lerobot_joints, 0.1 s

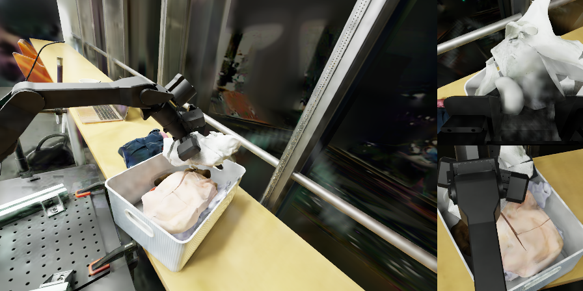R joints 3 127 131 -49 7 18, 587 8 242, 70 -9 -71, -26 -96 -14, 31. Camera 292 -401 545, 61 63 -48, 78 -58 22
{"j1.pos": 3.0, "j2.pos": 127.1, "j3.pos": 130.8, "j4.pos": -49.4, "j5.pos": 7.4, "j6.pos": 18.4, "grip.pos": 36}

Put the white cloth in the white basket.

{"j1.pos": 2.9, "j2.pos": 131.3, "j3.pos": 132.0, "j4.pos": -49.7, "j5.pos": 7.1, "j6.pos": 18.5, "grip.pos": 0}
